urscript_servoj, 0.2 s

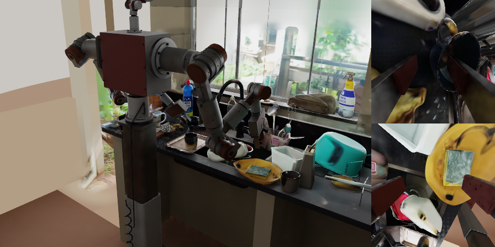R joints 113 -87 -70 -108 -6 118 53, 411 -454 164, 20 -9 -97, -96 -22 -18, 83. L joints -118 -85 120 -59 -42 46 -17, 695 240 46, 44 -50 -75, -4 -84 54, 42. Torso joints 393. Base. Camera -1129 -1171 867, 74 58 -34, 62 -79 0
servoj([1.9672, -1.5168, -1.2151, -1.8936, -0.1123, 2.0558, 0.9297]) # right
rq_move(2) # right
servoj([-2.0663, -1.4794, 2.0994, -1.0279, -0.7362, 0.8029, -0.2989]) # left
rq_move(126) # left
set_torso([0.393])
set_base([0.000, 0.000, 0.0000])

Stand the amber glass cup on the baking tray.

rq_move(0) # right
servoj([-2.0721, -1.4838, 2.0996, -1.0169, -0.7434, 0.7952, -0.2925]) # left
rq_move(255) # left
set_base([0.000, 0.000, -0.0001])
